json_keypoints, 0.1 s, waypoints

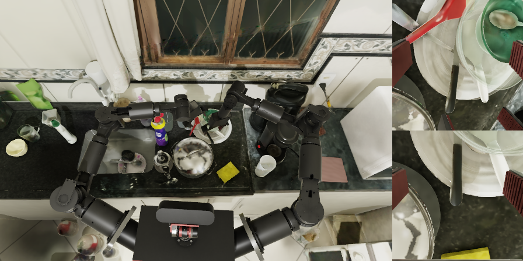R 499 -100 289, 12 15 -98, 41 -91 -9, 86. L 556 -20 307, 28 -22 -93, 56 -75 35, 86. Camera -131 -18 1432, 48 1 -88, 5 -100 2
{"right": {"points": [484.9, -117.1, 407.0, 477.4, -51.6, 293.6, 520.6, -147.6, 284.5]}, "left": {"points": [521.6, 6.6, 418.9, 585.3, -59.9, 325.6, 526.2, 19.3, 288.5]}}

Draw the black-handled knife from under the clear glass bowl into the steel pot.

{"right": {"points": [486.1, -116.1, 395.5, 479.4, -53.1, 282.0, 520.7, -144.1, 273.3]}, "left": {"points": [523.9, 5.3, 407.8, 586.3, -60.1, 314.0, 529.8, 16.2, 278.1]}}
